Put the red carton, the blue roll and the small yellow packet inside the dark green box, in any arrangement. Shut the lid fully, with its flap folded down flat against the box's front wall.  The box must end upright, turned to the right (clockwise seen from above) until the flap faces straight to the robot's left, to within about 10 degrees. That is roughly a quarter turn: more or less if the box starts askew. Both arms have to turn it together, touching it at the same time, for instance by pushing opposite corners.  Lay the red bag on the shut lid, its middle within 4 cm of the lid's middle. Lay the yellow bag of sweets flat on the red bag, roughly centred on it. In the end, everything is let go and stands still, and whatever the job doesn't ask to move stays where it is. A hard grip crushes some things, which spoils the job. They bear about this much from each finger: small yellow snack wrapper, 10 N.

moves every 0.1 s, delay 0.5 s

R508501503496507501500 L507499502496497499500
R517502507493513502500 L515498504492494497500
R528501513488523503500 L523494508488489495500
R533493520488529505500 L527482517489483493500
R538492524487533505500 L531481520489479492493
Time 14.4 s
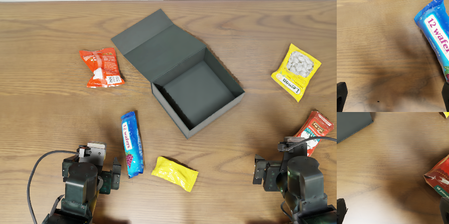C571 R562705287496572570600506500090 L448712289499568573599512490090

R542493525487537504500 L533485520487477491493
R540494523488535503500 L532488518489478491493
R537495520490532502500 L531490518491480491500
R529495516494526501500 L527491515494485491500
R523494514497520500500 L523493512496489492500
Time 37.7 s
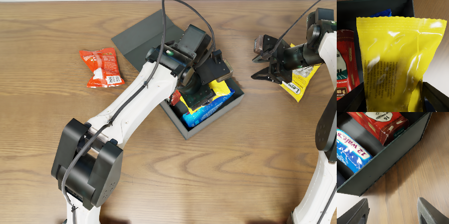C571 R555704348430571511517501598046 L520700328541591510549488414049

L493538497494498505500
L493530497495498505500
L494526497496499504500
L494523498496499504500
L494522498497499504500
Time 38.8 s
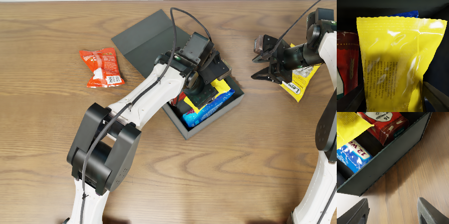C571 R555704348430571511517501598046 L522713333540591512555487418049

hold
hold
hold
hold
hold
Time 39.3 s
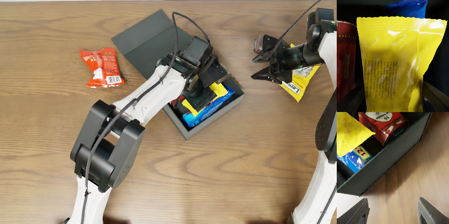C571 R555704348430571511517501598046 L521717332537592510556487418049

hold
L500500500499500500514
L500500499500500500514
L500499500500500500507
L500499500
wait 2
L500486500
L499473501
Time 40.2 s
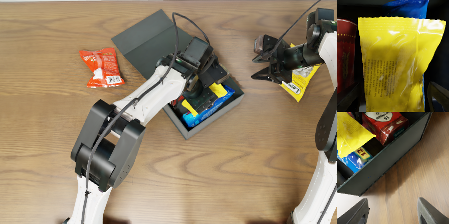C571 R555704348430571511517501598046 L521718332537592510556486418062

L499454505501499498500
L501436512504497494500
L493434513505491488500
L485435512506485483500
L473449508503476478500
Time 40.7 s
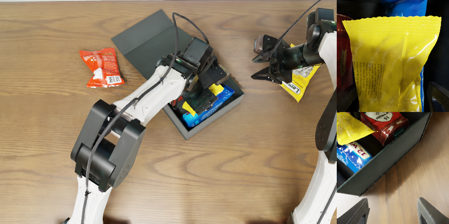C571 R555704348430571511517501598046 L519717329534594505557484419062

L465468500499471476500
L459484495494468474495
L457490493492466472495
L458489493492466471500
L459487493492466470500
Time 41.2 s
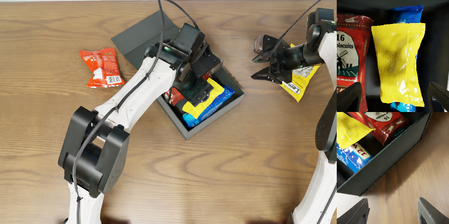C571 R555704348430571511517501598046 L514702334543589515566481427062

L461487494493466470500
L461489495492466470500
L464494500491467470495
L466498505492467470495
L475506512491466470495
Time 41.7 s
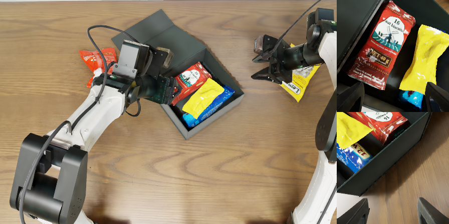C571 R555704348430571511517501598046 L494703335558573537581454463058

L481514516490466470500
L488525518488468472500
L489534517486469475500
L493528515488475481500
L497519513491480486500
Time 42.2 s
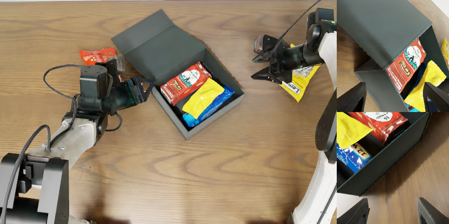C571 R555704348430571511517501598046 L479702338559551563566425499052

L498508509495487491500
L498502506498492495500
L498498504500496498500
L500497503
L501497502
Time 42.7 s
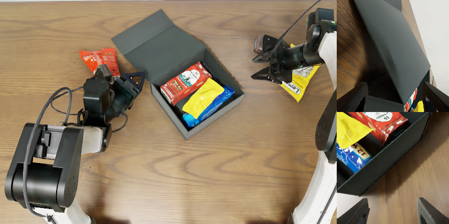C571 R555704348430571511517501598046 L476713346548543577536411527051

L501497502
L501497502
L501497502
L501497502
L501497502
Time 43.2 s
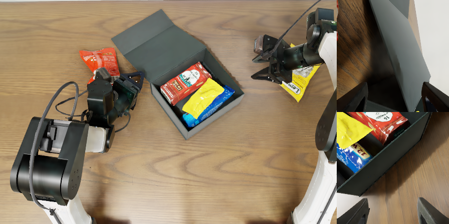C571 R555704348430571511517501598046 L476713346545543578532411531051

L501497502
L500497502
L500497502
L500497502
L504500507
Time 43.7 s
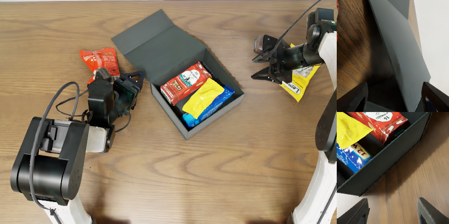C571 R555704348430571511517501598046 L476713347545543578532411531051

L507502511
L511507518
L512512522
L511509523502500502500
L508506521504501504500
L503498515509504507486
L499491511513507511486
L496482508514510511485
L496472509516513510491
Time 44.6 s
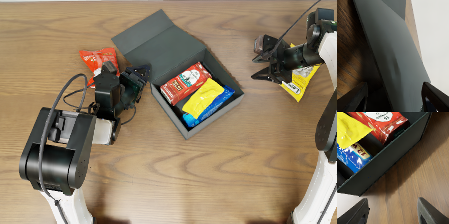C571 R555704348430571511517501598046 L480715354546542579533410528051

L498463507517518508492
L500455505517520507495
L504450500520523511500
L508443496525525515500
L513442490531525520500
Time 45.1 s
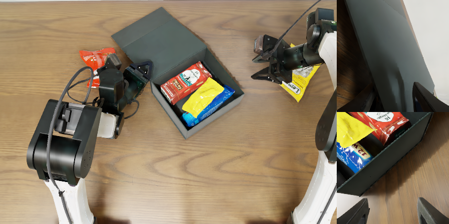C571 R555704348430571511517501598046 L481714358547538580543411516029

L517445485534525523500
L519453479535522526500
L519463474534520527500
L522474467533518528500
L524484463532516529500
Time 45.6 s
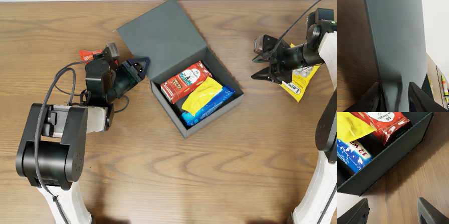C571 R555704348430571511517501598046 L481705357560533573556418490025

L521494462533514529500
L517501464533512530500
L511511469533510530500
L509515471533509531500
L508520475533509531500
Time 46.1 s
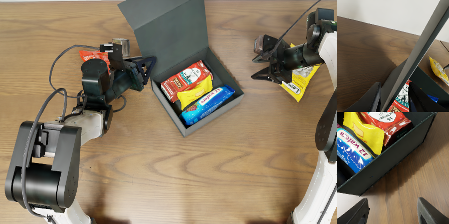C571 R555704348430571511517501598046 L488692348568524569571457445025

L506527479532508532500
L503532483528506533500
L501532483526505533500
L497525484523504528500
L492521485520503524500
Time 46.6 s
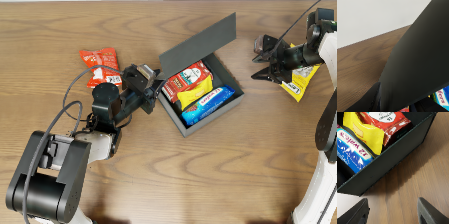C571 R555704348430571511517501598046 L494693338571516569569507428025

L487517482514502518500
L483514479509502514500
L481510478505501509500
L479504479503501506500
L484497483503502503500
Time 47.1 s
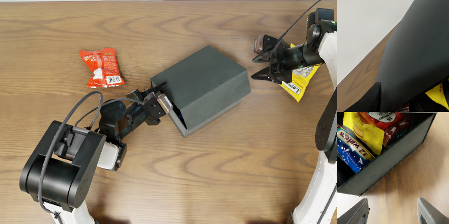C571 R555704348430571511517501598046 L496700333571516569552554434025

L489494485503502502500
L495495488502503501500
L497497490
L497497493
L497497493
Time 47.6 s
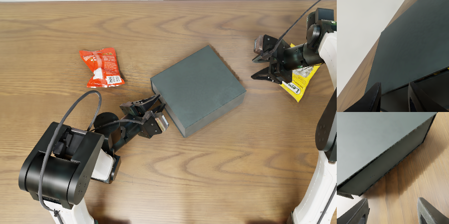C571 R555704348430571511517501598046 L490704326569519570545564438025

L497497493
L497497493
L498499494
L499500496
L500501498
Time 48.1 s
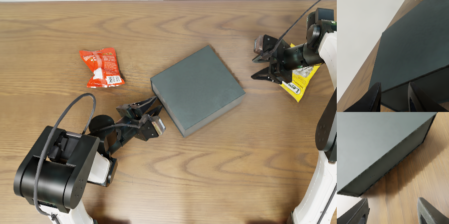C571 R555704348430571511517501598046 L489703325570519569544566439025

hold
hold
hold
R498504496500500500493 L496505502492497500500
R496508491500500500494 L492509505485495501500
